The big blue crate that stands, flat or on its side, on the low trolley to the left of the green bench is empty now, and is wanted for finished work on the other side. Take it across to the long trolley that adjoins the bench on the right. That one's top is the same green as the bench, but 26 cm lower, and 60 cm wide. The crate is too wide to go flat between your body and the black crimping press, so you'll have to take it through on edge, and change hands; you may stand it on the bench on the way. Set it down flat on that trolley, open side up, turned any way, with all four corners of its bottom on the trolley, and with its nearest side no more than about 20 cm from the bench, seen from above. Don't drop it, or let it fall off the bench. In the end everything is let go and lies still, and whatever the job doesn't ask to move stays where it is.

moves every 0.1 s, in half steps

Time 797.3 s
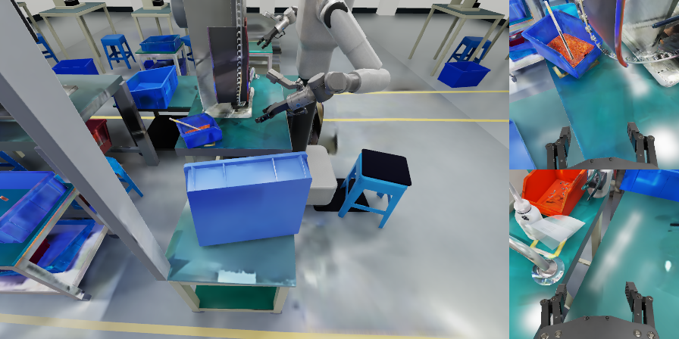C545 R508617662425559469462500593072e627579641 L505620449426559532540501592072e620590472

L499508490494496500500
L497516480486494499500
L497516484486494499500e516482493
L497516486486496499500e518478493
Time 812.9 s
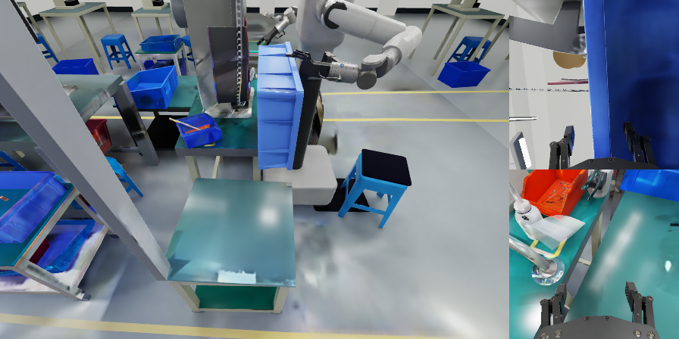C545 R508617662425559469462500593072e627579641 L525570449404499529500600502063e642561489

L500504498
hold
hold
hold
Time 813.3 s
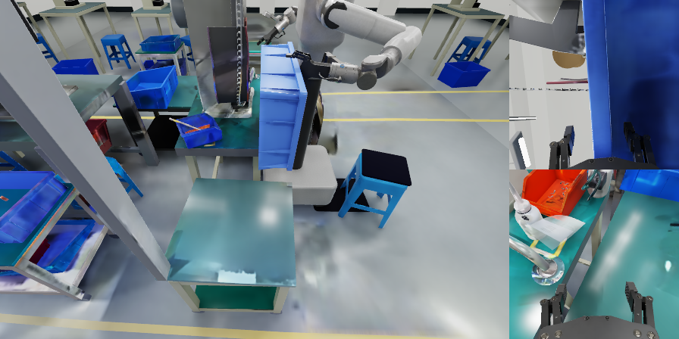C545 R508617662425559469462500593072e627579641 L525571449404499528500600502063e642561489

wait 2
L509504480500494498500e502492500
L536508432502482498500e506478502
L570510380504468500500e510462501
L595510357502458498500e510452503
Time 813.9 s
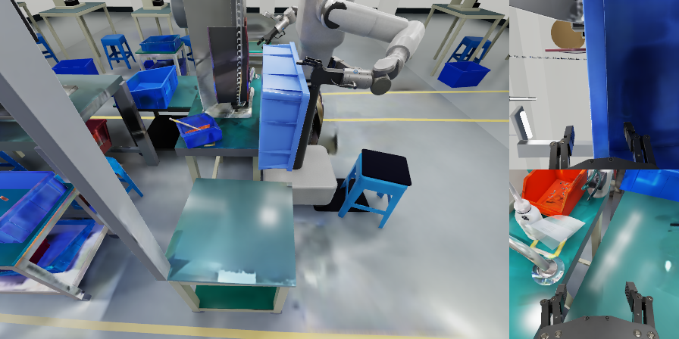C545 R508617662425559469462500593072e627579641 L535572432401499513499600504063e643556489

L599506371498462496500e508454504
L574502414496474498500e504468502
L532500462498488498500e502486500
L508500494
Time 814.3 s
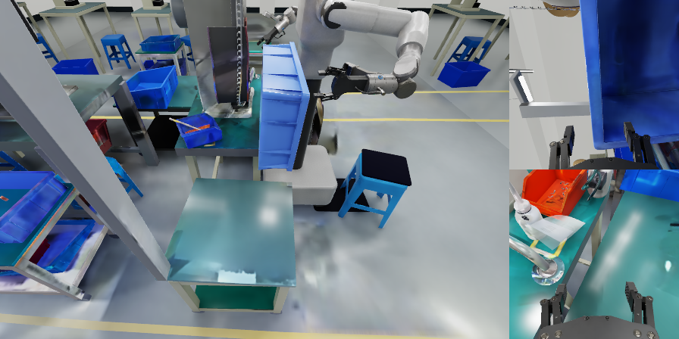C545 R508617662425559469462500593072e627579641 L546573418400501498501600502063e644550489

hold
hold
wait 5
L500500498e500504498
L500504494504498502500e500504496
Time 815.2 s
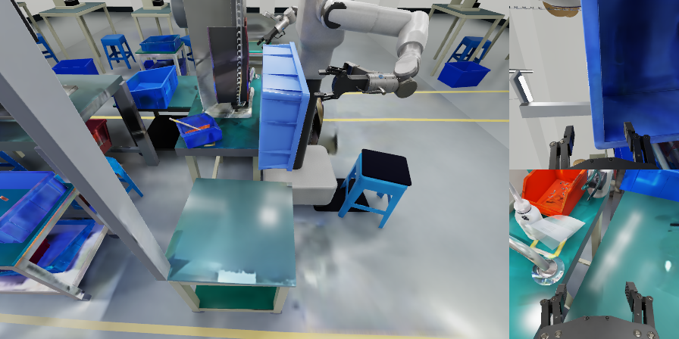C545 R508617662425559469462500593072e627579641 L547572418400501498501600502063e644550489

L499510484508496502500e498504492
L499520476510494499500e497506486
L500524470512492499500e497508484
L500532466518490499500e495508482
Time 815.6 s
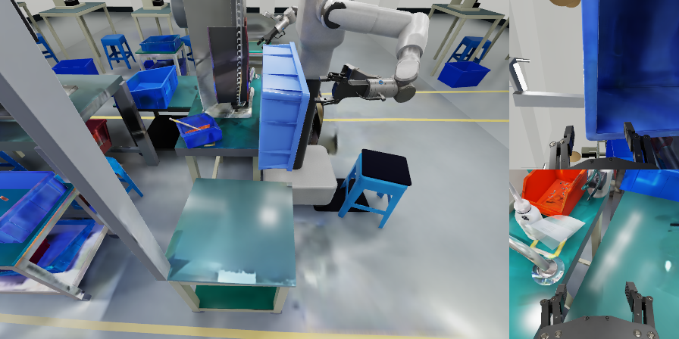C545 R508617662425559469462500593072e627579641 L547576413400500492499599511063e644551487

L500538462520490499500e495510478
L500546460524490499500e493512474
L500552456528488499500e493512472
L500560458530488498500e492512470
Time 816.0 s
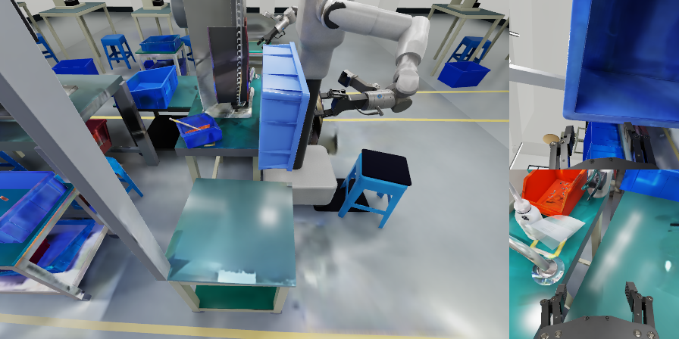C545 R508617662425559469462500593072e627579641 L547583405401502485498596527063e643553483

L500566460532490496500e490512470
L500572464536490496500e488514469
L498576468536490496500e488514469
L499582474538494494500e486514467
